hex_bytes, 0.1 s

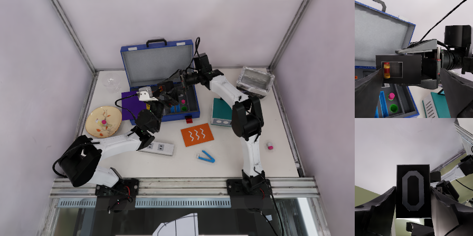R -63 699 571, -97 23 -9, 24 78 -58, 46. L -69 678 534, 17 -22 96, 85 -47 -25, 84. Camera 962, -2 86 50, 100 3 0

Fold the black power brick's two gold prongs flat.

7FD7FE800800800800FFB7FF8057FF8037F97F3013
